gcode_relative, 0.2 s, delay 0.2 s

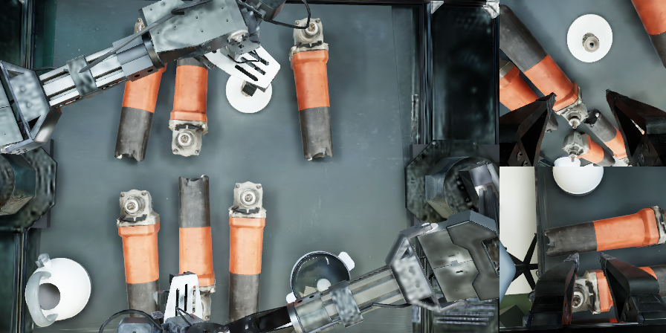R -215 131 141, 2 62 -79, 100 -3 0, 24. L 192 7 169, 0 0 -100, -54 -84 0, 60. Camera 1 -8 852, 5 -3 -100, 1 -100 3

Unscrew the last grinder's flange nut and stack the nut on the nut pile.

M2
